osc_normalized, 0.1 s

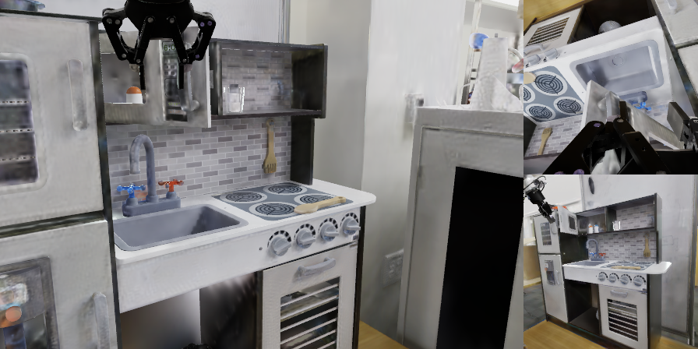R 572 254 279, 45 -15 -88, 31 95 -1, 48. Camera -2 473 273, 81 -55 -21, -56 -83 0

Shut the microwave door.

[0.037, -0.079, -0.001, 0.009, -0.005, 0.038, -0.07]
